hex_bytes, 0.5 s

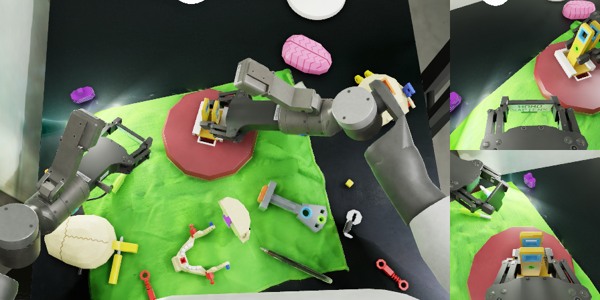R -26 833 331, -86 46 20, 22 0 97, 32. L -158 828 293, 48 48 74, 84 0 -54, 57. Camera 891, 0 95 31, 100 0 0

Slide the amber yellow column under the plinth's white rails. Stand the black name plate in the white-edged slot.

8067F6806800800800933800800800800800800C7A
